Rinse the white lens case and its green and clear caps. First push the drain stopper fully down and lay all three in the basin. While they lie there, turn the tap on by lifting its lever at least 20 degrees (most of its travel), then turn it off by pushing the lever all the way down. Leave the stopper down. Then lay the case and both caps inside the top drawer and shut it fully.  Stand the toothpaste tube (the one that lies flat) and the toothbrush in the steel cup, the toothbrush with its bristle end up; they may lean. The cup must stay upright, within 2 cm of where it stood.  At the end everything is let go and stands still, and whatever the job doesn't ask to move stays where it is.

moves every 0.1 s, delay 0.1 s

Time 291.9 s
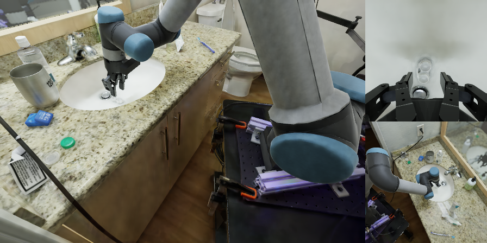C545 R439616407484599505463499407045

R498471502
R498475502
R498475502
R498474502
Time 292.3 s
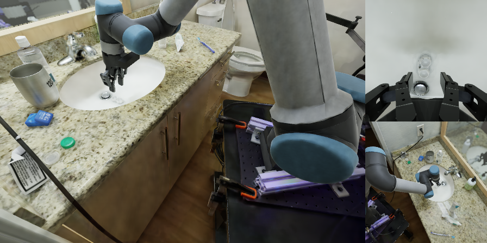C545 R440610407484598506463499407045

R498473502
R498471502
R498471502
R498470502
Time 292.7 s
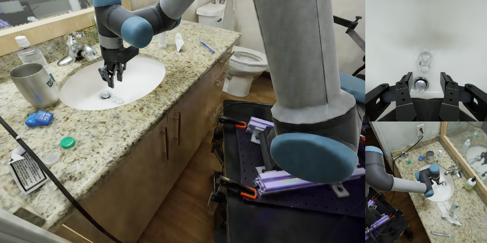C545 R440605407484598506463499407045

R498470502
R498475502
R498480502
R498486502
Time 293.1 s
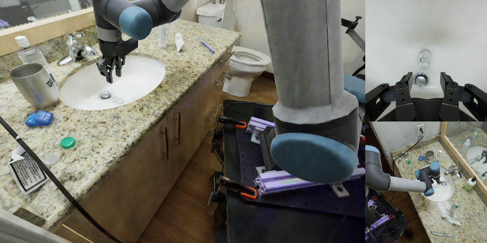C545 R440600407484598506463499407045

R498490502
R498492502
R498494502
R498494502
